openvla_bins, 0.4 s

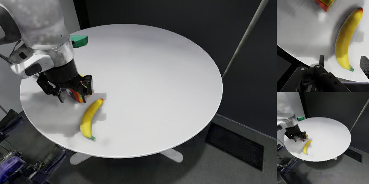R -203 23 499, -6 63 77, 100 1 7, 62. Camera 517, 3 -69 -73

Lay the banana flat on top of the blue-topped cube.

128 139 137 123 131 131 188
